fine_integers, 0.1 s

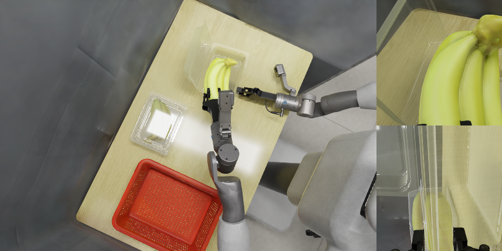R 329 -204 62, 97 23 -11, -10 -2 -99, 25. L 411 -117 208, 47 -74 -47, -86 -50 -7, 28. Camera 390 119 1104, 5 -11 -99, -89 -46 1
32863,-20391,6220,-13938,11074,-9941,2464,41144,-11695,20750,20221,-12157,12688,2802

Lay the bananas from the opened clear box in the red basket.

32864,-20391,6223,-13932,11085,-9939,2974,40552,-9027,21089,20475,-11619,13061,0
